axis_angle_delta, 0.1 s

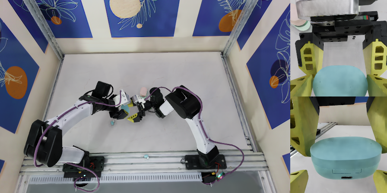R 257 94 71, -33 94 -4, 94 33 -6, 76. L 260 101 111, 21 -62 -75, -95 -32 1, 59. Camera -179 -9 961, 52 0 -86, -2 -100 -1

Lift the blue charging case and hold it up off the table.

right position: 0.3 0.3 1.3; rotation: 0.64 -0.77 0.00 2.3; gripper: 7.7
left gripper: 5.3
